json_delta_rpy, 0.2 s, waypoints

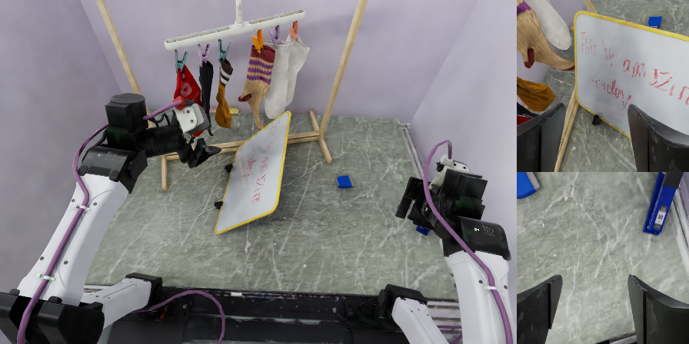R 219 -357 199, 69 -22 -68, -30 -95 0, 67. L 312 156 335, 53 -82 -24, -84 -45 -31, 61. Camera -126 46 831, 57 0 -82, 4 -100 3

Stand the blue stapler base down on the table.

{"right": {"position": {"x": 0.8, "y": -1.2, "z": 2.0}, "rotation": {"roll": -0.4, "pitch": -0.8, "yaw": -0.1}, "grip": 0.75}, "left": {"position": {"x": -24.1, "y": -25.6, "z": 7.2}, "rotation": {"roll": 6.2, "pitch": 1.7, "yaw": -15.0}}}
